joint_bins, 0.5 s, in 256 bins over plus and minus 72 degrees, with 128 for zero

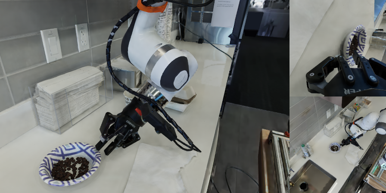R joints 32 25 -28 -139 116 132 -61, 522 126 49, 45 59 -67, 41 53 75, 31. Camera 237 459 435, 39 -80 -46, -89 -45 2

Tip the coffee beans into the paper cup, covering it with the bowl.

128 132 130 132 131 128 128 91
